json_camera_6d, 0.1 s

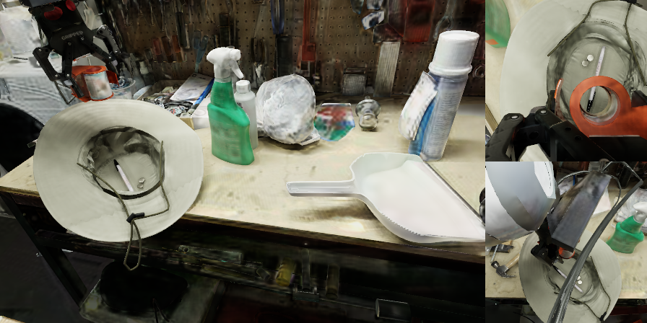R -286 -149 625, 37 84 39, -67 54 -52, 76. Camera 430, -9 -82 -57
{"arm": {"position": [-0.286, -0.149, 0.625], "rotation": [0.647, 0.067, -0.759, -0.666, 0.535, -0.520], "gripper": 0.076}}

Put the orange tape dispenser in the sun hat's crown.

{"arm": {"position": [-0.273, -0.117, 0.638], "rotation": [0.601, 0.109, -0.792, -0.718, 0.509, -0.474], "gripper": 0.036}}
